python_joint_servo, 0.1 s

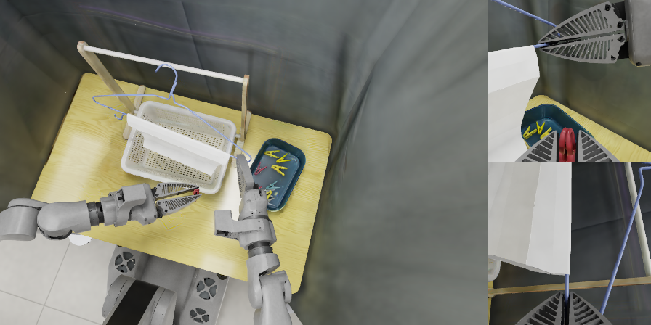R joints -99 -52 29 -137 -23 2 21, 497 -224 367, 84 44 -32, 38 -5 92, 3. L joints 49 43 33 -149 -57 50 17, 382 -129 320, 49 -76 -43, -80 -59 13, 17. Camera 299 -293 1247, 21 6 -97, 29 -96 0
right.servo_j([-1.721, -0.899, 0.507, -2.389, -0.400, 0.031, 0.371])
right.gripper.move(0.003)
left.servo_j([0.849, 0.759, 0.578, -2.606, -0.996, 0.871, 0.304])
left.gripper.move(0.017)

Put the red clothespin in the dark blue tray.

right.gripper.move(0.000)
left.servo_j([0.887, 0.742, 0.682, -2.606, -0.874, 0.831, 0.349])
left.gripper.move(0.002)
